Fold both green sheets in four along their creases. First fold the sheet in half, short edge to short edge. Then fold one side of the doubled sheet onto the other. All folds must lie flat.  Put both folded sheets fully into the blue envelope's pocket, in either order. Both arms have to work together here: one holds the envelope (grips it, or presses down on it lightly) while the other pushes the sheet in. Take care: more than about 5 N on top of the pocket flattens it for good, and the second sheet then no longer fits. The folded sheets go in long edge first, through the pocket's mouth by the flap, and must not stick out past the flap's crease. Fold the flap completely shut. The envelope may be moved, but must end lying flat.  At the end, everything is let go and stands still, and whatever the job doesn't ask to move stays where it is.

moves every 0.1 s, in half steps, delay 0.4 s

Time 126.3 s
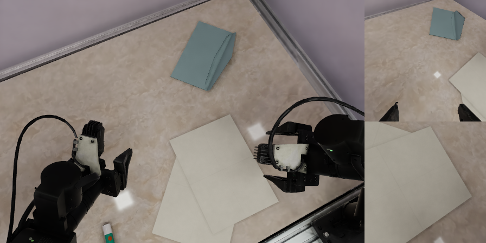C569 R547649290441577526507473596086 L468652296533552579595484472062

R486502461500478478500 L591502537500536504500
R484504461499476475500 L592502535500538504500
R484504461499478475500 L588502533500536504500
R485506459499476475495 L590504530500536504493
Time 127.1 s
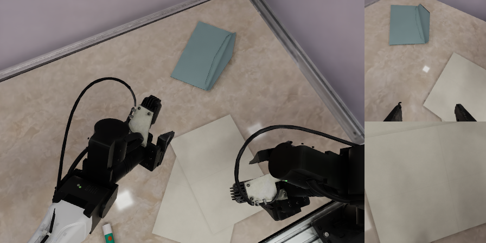C569 R542656276461591510478480595086 L492657309552555565583486445054

R488506458496476476500 L583510522496536504500
R493500470497482483500 L560506506496528504500
R497510479497486487500 L537522489496520504500
R497516483497490492500 L518528482496512503500
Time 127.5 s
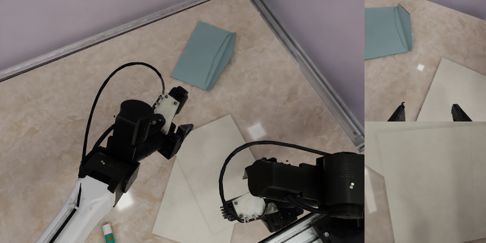C569 R540660270472596505465485593082 L504660315560557556574487434049

R497524483497490492500 L513526488500508500500
R496526485496492496500 L512530490501506498500
R496526489496492498500 L513526496503506499500
R498526490496494498500 L516518499506506496500
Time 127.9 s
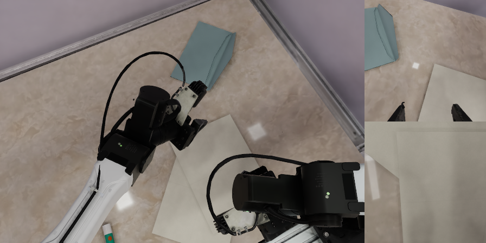C569 R539663266481598503457489590082 L512663318564559548567488427049

R499524493498494499500 L517512502506506496500
R499524493 L515512501506506496500
R499524493 L515512501506506496500
R499522493 L515514501506506496500
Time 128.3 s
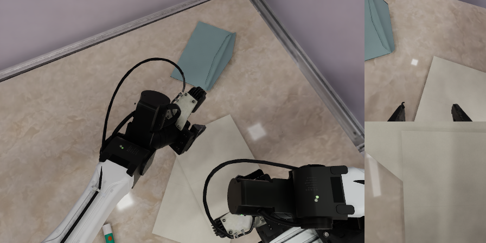C569 R539666265483599502456490589082 L511668316564562546567486427049

R497516492 L515512501506506496500
R499510493 L515506501506506496500
R499506493 L515502501506506496500
R502506492 L516498499506506496500
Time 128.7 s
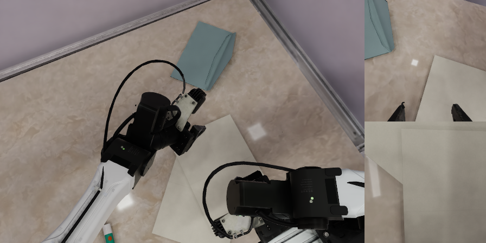C569 R539669265483599502455490589082 L511670317564561547567487427049

R504506493 L514498498504506497500
R504506493497496496500 L514498498504506497500
R504504493 L514498498504506497500
R503504495 L512498499504504497500
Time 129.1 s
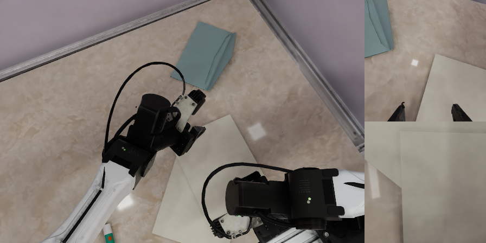C569 R538670265483598502455490589082 L512671317564561547566487426049

R502500496 L509494500
L504492502
L499494502
L496496503
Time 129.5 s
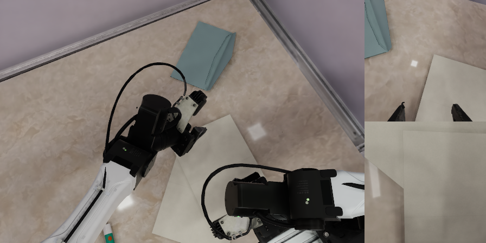C569 R538671265483599502454491588082 L513672316565560546565487425049

L496498503
L496498503
L497498501
L497498501
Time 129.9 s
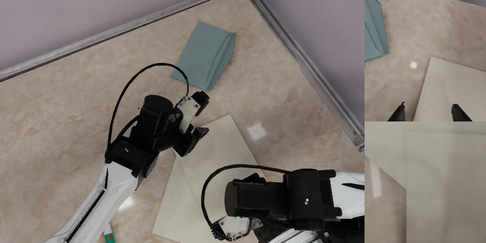C569 R539671264484599501453492588082 L514671316566559546564487424049

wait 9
R496504498 L499504502
R497510496 L500510500500502500500
R497512496 L502514501
R498518495 L502520501
R499524493 L504526500
R499526493501502503500 L504530500
R502530492 L503536499
R501530494 L503540499497504501500
